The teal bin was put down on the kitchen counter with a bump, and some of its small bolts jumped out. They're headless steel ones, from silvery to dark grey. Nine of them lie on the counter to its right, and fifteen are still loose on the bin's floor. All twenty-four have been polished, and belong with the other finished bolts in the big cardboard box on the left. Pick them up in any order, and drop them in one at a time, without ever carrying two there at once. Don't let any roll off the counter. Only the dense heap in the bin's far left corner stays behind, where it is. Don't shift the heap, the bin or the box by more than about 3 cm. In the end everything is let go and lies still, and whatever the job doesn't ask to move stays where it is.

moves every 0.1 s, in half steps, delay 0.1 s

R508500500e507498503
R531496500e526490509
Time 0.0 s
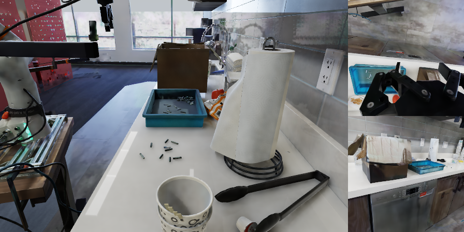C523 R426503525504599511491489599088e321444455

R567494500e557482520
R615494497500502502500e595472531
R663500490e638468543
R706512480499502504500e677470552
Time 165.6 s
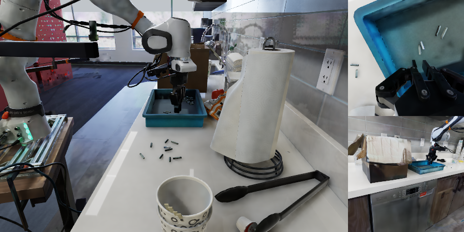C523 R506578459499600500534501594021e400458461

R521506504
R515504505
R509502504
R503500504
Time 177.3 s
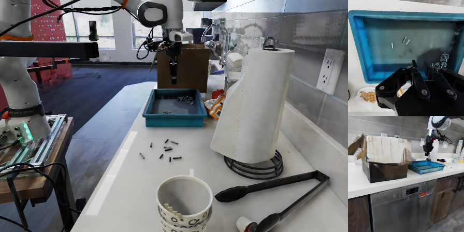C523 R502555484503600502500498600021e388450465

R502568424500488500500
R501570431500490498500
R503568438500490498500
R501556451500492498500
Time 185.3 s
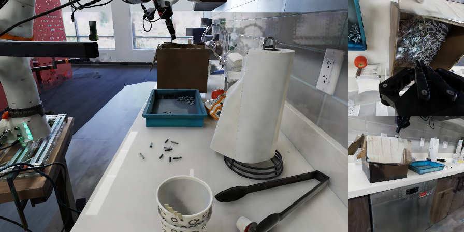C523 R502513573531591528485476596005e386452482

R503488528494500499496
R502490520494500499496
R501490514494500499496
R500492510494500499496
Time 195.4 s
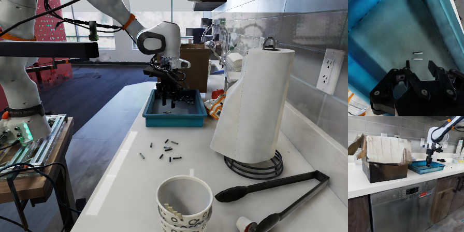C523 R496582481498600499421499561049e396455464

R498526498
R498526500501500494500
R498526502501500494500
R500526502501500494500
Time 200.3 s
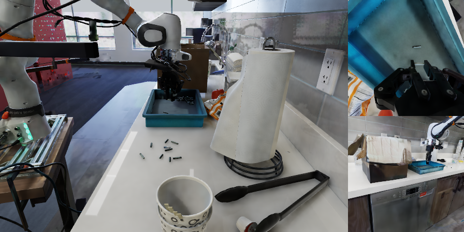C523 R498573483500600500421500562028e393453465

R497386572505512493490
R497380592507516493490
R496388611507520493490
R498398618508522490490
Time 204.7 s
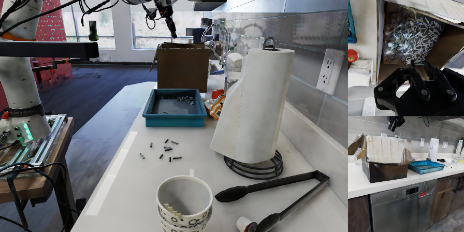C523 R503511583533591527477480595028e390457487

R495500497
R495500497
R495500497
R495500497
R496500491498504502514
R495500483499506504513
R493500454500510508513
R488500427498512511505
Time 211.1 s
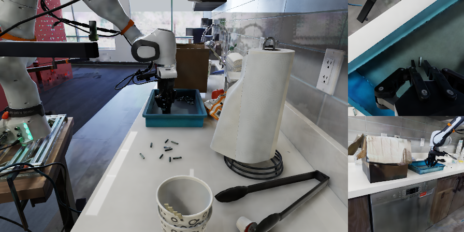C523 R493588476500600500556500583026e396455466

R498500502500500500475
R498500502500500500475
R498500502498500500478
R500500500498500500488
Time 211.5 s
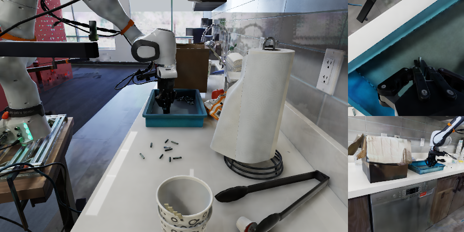C523 R493587476500600500556500583009e396455466

R500482500
R500462500
R502422510500502500500
R502384522500502498496
R500354545502502498496
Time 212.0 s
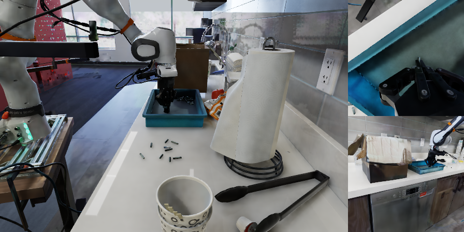C523 R494585477501600501555499583005e394454466

R498338565503502495496
R496340586505504495496
R494350601507504495496
R494364609509504492496
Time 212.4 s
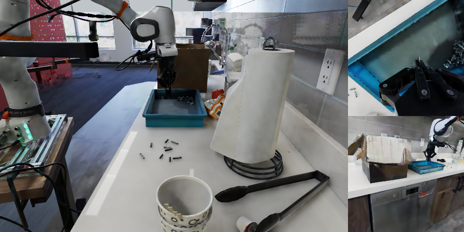C523 R496565487506600504554494584005e386448466

R497374615509504492496
R499384616509506492496
R502388620511506492496
R503392624510506490496
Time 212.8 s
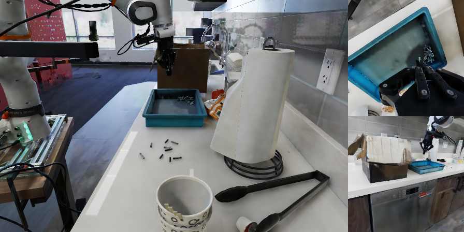C523 R497548505513599509553485584005e379446468

R503396626510506490496
R504398628510504490496
R506400629512504490496
R510402628512506490496
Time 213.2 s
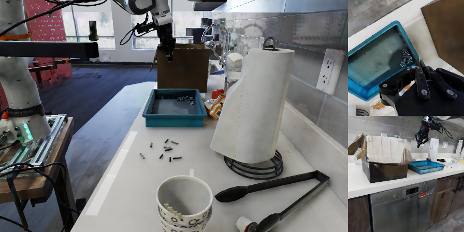C523 R498534526520597516551476582005e376445470

R512404628512506488496
R516406631510506488496
R521408632510506488496
R529412635508506488496
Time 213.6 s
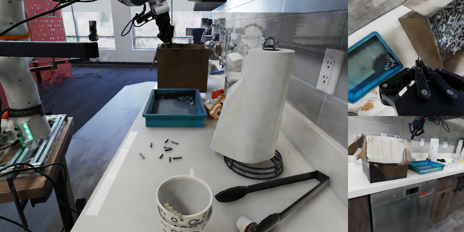C523 R497520546526594523549467580005e376445473

R533414634508506488496
R535428620504506491496
R531442600503506493496
R529458578501506496496
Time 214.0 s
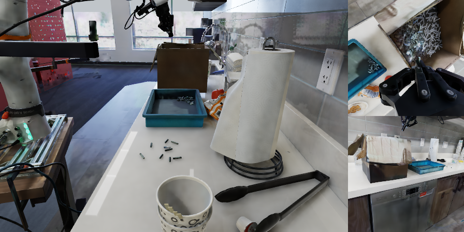C523 R498508566532590529547458578005e379447477

R525468558500506498496
R523476545498506498496
R519482537496506499496
R516486532496506499496
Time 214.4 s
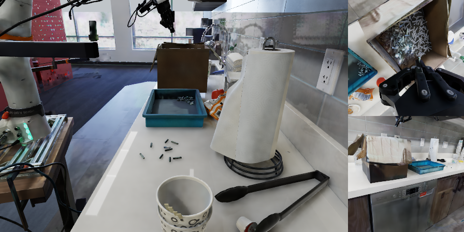C523 R500504576535588531546455577005e383450481

R513488526494506501496
R512490520494506501496
R511490516494506501496
R511490514496506501496
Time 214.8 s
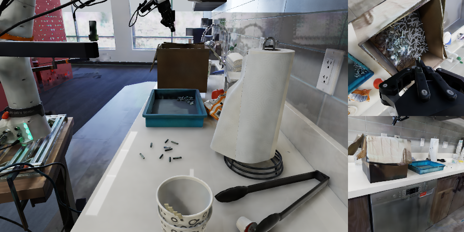C523 R501503581535588532545454576005e385452484

R511492514496506501496
R510492510494506501496
R509494504494506501496
R508494500494506501496
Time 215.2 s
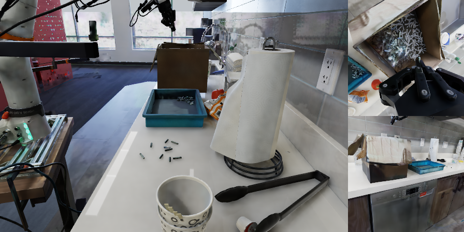C523 R502502583536588532545453576005e386453485

R507494497494506501496
R507494495494506501496
R505494493494506501496
R505496495494506501496
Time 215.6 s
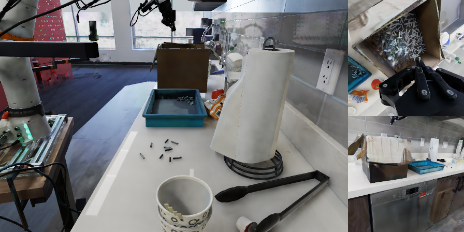C523 R502502584536588532546454576005e387454485

R504498497
R504500499
hold
hold
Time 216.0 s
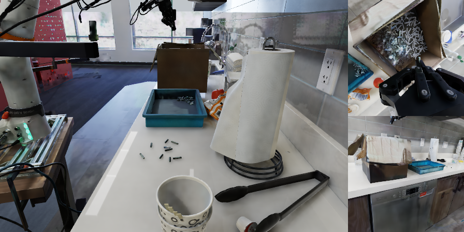C523 R502502583536589529547456576005e387454486

hold
hold
hold
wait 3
R498492498500500500516
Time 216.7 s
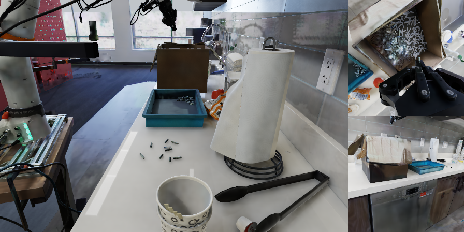C523 R503502583536589529548456576005e388455487

R498486498500500500516
R497488496500500500514
R497490496500500500505
R497496496
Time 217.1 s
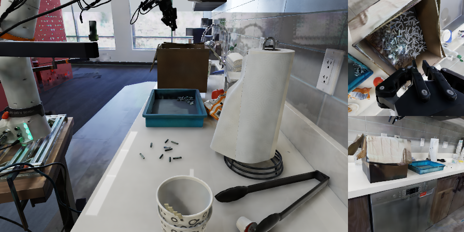C523 R503501583536589529548456576021e388455487

R497498496
R497498496
R497498496
R498498498
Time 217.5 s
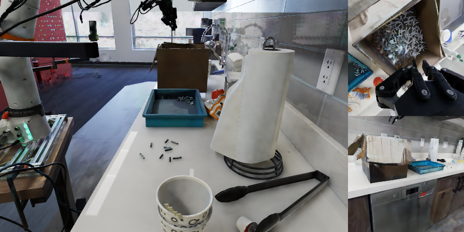C523 R503500583536589529548456576021e388455487

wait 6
R503504493e499498496
R514512475498498500500e503498493
R531526447492496500500e508500488
R553542413488492500500e515500481
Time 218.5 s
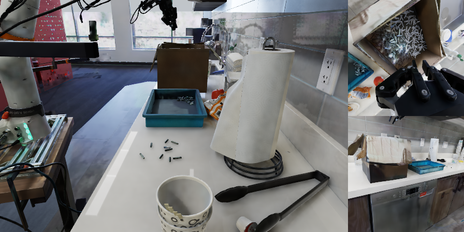C523 R504500582537589528548456576021e388455486

R571560377484488501500e521502474
R583576346480484502500e526504467
R588590321476482504500e531506460
R588600298477480506500e536508455
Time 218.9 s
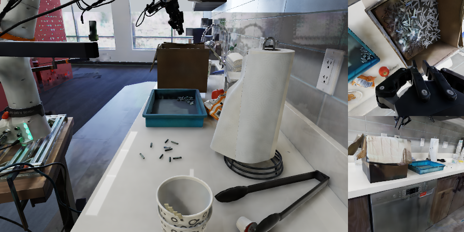C523 R514507563536591520545464582021e390455483

R583608279475478509500e537510450
R575612260476474511500e536510444
R560616247478472514500e536512440
R544616235481472516500e533512437
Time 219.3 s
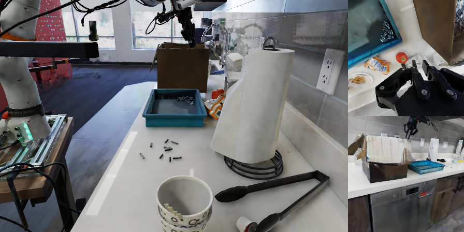C523 R527521527531595509538479590021e395456475

R523584319488478512500e522508455
R510584317490478512500e519508452
R497586309490474514500e519508450
R484598273489470518500e519510439
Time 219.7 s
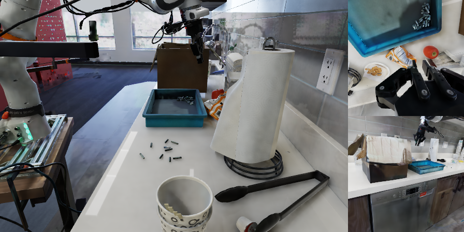C523 R532534491523597502530491595021e399457467

R472606243492470520500e519512429
R476580317497478515500e514510446
R466576329499480514500e511510449
R456574341501478514500e507510450
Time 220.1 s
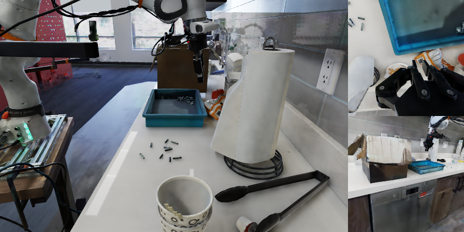C523 R528547454514599497520500598021e401458458

R441578328503474516500e504508446
R432580320505476515500e503510440
R429576328505478513500e501510443
R433568358506480511500e501508449
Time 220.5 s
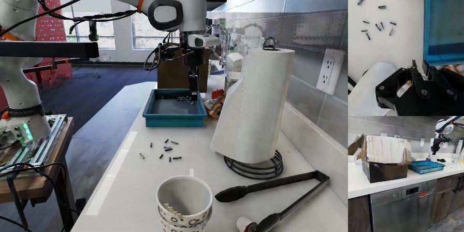C523 R519557427505600496510503599021e401459451

R443556393508482509500e499508460
R458544427507486505500e500506469
R474532460507488503500e500504480
R489520486506492499500e502504487
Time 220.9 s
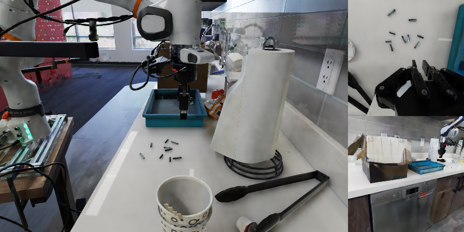C523 R509564408499600498503502600021e401460445

R500514502506494499500
R505512507506496497500
R505510507506496497500
R505510507504496497500
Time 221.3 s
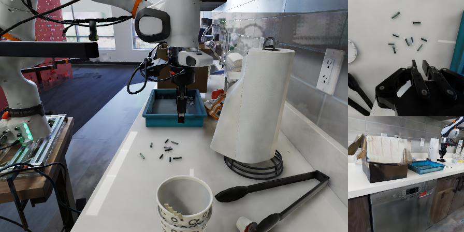C523 R508565406499600498502502600021e401460444

R505510507504496497500
R505510505
R507510505
R508508500
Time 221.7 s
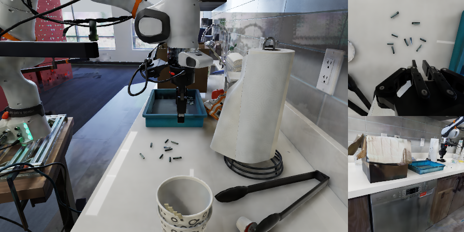C523 R507565407499600499500501600021e401460444

R508504499
R507502497
R506500497
hold
